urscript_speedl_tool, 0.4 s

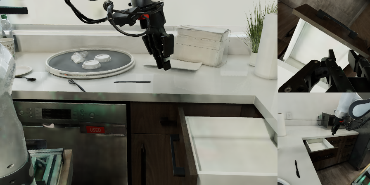R 71 233 723, 27 96 -7, -43 18 89, 27. Camera 667, 0 40 91, 100 0 0

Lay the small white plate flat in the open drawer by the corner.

speedl(in_tool([-0.054, 0.108, -0.008, 0.17, -0.18, -0.06]), a=5)
rq_move(170)
